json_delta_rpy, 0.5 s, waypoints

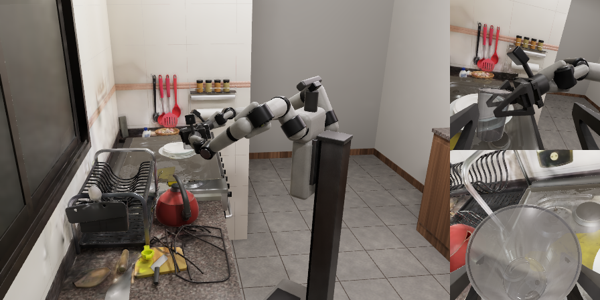R 587 202 227, 32 87 -36, 84 -44 -31, 67. L 461 293 320, 60 -78 16, -80 -57 19, 87. Base. Camera -730 1658 870, 56 -75 -34, -80 -60 0

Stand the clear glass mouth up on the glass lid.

{"right": {"position": {"x": -4.2, "y": 25.2, "z": -38.3}, "rotation": {"roll": -14.2, "pitch": -10.6, "yaw": 0.6}, "grip": 0.60}, "left": {"position": {"x": 0.0, "y": 0.0, "z": -0.1}, "grip": 0.98}}
